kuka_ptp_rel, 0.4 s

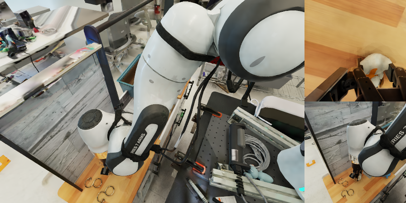R joints 14 65 10 -91 -22 154 13, 584 263 129, 0 0 -100, -42 91 0, 39. Camera 313 379 807, 35 -57 -74, -85 -53 0

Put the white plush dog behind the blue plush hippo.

PTP_REL {A1 -0.03, A2 -0.47, A3 -0.04, A4 -0.60, A5 0.12, A6 0.23, A7 0.36}
GRIP(0.0)
